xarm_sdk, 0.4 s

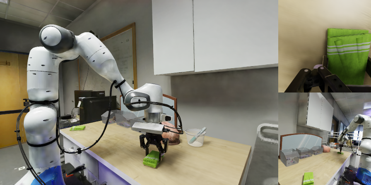R 363 -316 20, -3 0 -100, -25 97 0, 64. Camera -133 -703 352, 72 69 -4, 69 -72 -3
arm.set_servo_cartesian([362.9, -315.7, 19.7, 179.9, -1.5, -165.8])
arm.set_gripper_position(621)

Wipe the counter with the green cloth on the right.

arm.set_servo_cartesian([342.7, -233.8, 18.8, 180.3, 0.0, -165.9])
arm.set_gripper_position(521)
